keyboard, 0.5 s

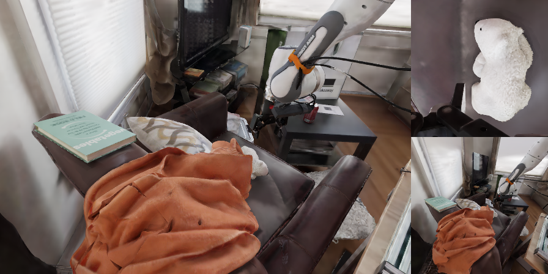R 270 540 772, 0 100 -1, -94 -1 -34, 89. Camera 784, 3 59 81, 100 -6 0

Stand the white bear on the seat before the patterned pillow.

esc
